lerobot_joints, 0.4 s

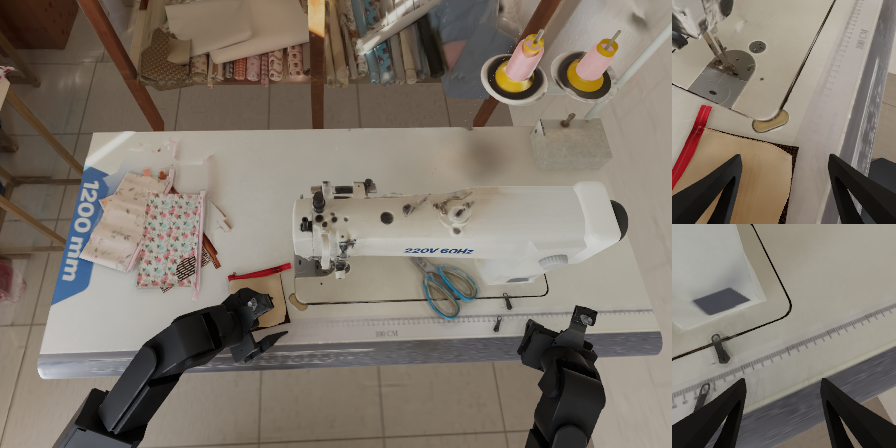R joints -19 44 -15 -87 -35 -5 73, 580 -574 40, 64 -25 -72, -36 -93 0, 58. L joints 44 -8 -37 88 45 -20 -72, 610 -64 45, 33 -67 -67, -90 -43 0, 66. Torso joints 160. Base. Camera 460 -154 827, 40 -3 -92, -2 -100 3
{"right_j1.pos": -19.4, "right_j2.pos": 44.1, "right_j3.pos": -15.4, "right_j4.pos": -86.7, "right_j5.pos": -34.6, "right_j6.pos": -5.3, "right_j7.pos": 73.4, "right_grip.pos": 58, "left_j1.pos": 44.2, "left_j2.pos": -7.7, "left_j3.pos": -36.9, "left_j4.pos": 87.9, "left_j5.pos": 45.0, "left_j6.pos": -19.7, "left_j7.pos": -71.8, "left_grip.pos": 66, "t1.pos": 160.0, "forward.pos": 0.0, "left.pos": 0.0, "turn_left.pos": 0.0}

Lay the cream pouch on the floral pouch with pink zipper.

{"right_j1.pos": -19.4, "right_j2.pos": 44.1, "right_j3.pos": -15.4, "right_j4.pos": -86.7, "right_j5.pos": -34.6, "right_j6.pos": -5.3, "right_j7.pos": 73.4, "right_grip.pos": 58, "left_j1.pos": 44.2, "left_j2.pos": -7.7, "left_j3.pos": -36.9, "left_j4.pos": 87.9, "left_j5.pos": 45.0, "left_j6.pos": -19.7, "left_j7.pos": -71.8, "left_grip.pos": 68, "t1.pos": 160.0, "forward.pos": 12.1, "left.pos": 15.5, "turn_left.pos": 0.0}
